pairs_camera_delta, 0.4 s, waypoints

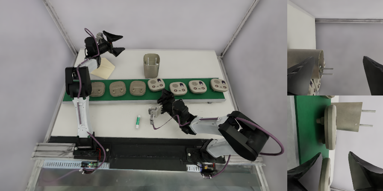R 114 -9 842, -53 -57 63, -9 -70 -71, 45. L -141 -334 922, 76 -56 33, -1 -52 -86, 88. Camera 844, -1 -50 -87

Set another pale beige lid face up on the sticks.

R: position x=-16 y=-5 z=+28 rotation rx=+1.0 ry=-0.9 rz=+0.5 grip=-1 | L: position x=+0 y=+0 z=+0 rotation rx=+0.1 ry=+0.0 rz=+0.0 grip=+1
